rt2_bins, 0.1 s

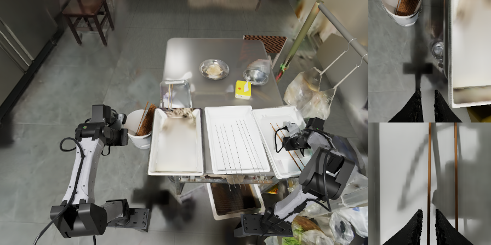R 370 -455 59, 36 8 -93, 20 -98 0, 17. L 281 315 215, 40 -14 -90, -2 -99 15, 18. Camera -105 41 951, 55 3 -84, 5 -100 0

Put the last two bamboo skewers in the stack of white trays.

0 128 128 141 125 121 129 207 128 128 128 128 128 128 208
